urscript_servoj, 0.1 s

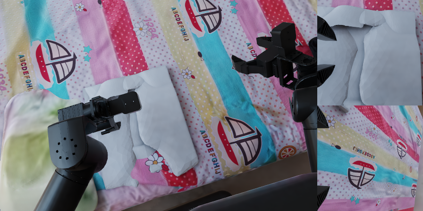R joints 7 -10 -16 -115 10 46 41, 479 -332 162, 77 23 -59, 29 -96 -1, 94. L joints -20 29 -44 -105 -49 40 -74, 426 105 97, 19 -23 -95, -98 5 -21, 43. Camera 160 54 929, 29 -10 -95, -34 -94 0
servoj([0.1305, -0.1660, -0.2742, -1.9997, 0.1763, 0.8060, 0.7102]) # right
rq_move(0) # right
servoj([-0.3411, 0.4995, -0.7656, -1.8285, -0.8481, 0.6917, -1.2978]) # left
rq_move(138) # left

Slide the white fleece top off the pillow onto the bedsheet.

servoj([-0.4387, 0.4512, -0.7863, -1.7094, -0.8411, 0.6792, -1.3493]) # left
rq_move(136) # left
